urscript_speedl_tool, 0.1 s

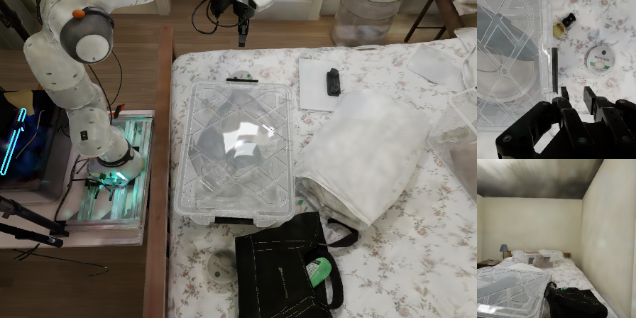R 9 769 848, -6 100 -3, 3 3 100, 26. Camera 1196, 0 89 45, 100 0 0

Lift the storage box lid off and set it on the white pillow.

speedl(in_tool([0.102, 0.015, 0.195, 0.97, 0.29, -0.20]), a=5)
rq_move(179)
